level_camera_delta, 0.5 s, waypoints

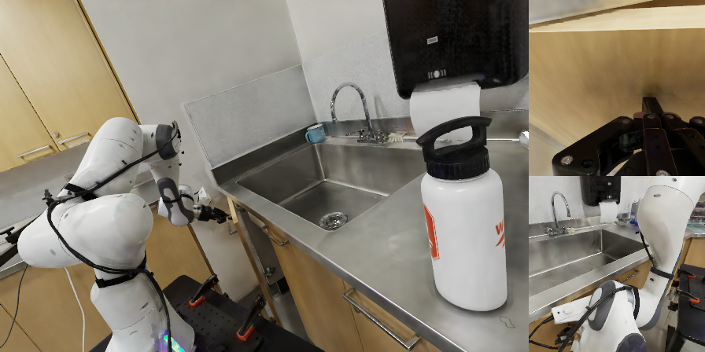R -351 521 1136, 69 61 38, 37 16 -92, 1. Camera 400, -10 31 95, 95 32 0

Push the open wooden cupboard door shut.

R532515522490494488499
